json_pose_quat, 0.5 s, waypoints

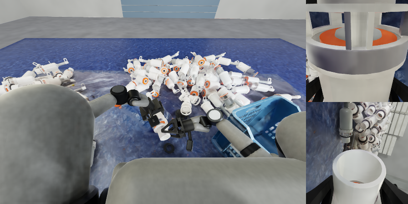R 344 0 260, -11 94 -33, -19 31 93, 53. L 441 38 260, 8 -41 -91, -25 87 -42, 71. Base. Camera 63 60 761, 69 -1 -72, 0 -100 0
{"right": {"position": [0.344, 0.000, 0.260], "rotation": [0.008, -0.109, 0.809, 0.578], "gripper": 0.053}, "left": {"position": [0.441, 0.038, 0.260], "rotation": [0.010, -0.130, 0.968, -0.216], "gripper": 0.071}, "base": [0.000, 0.000, 0.000]}

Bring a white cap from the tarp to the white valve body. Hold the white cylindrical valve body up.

{"right": {"position": [0.334, -0.001, 0.261], "rotation": [0.007, -0.107, 0.809, 0.578], "gripper": 0.013}, "left": {"position": [0.442, 0.038, 0.260], "rotation": [0.014, -0.131, 0.968, -0.215], "gripper": 0.030}}
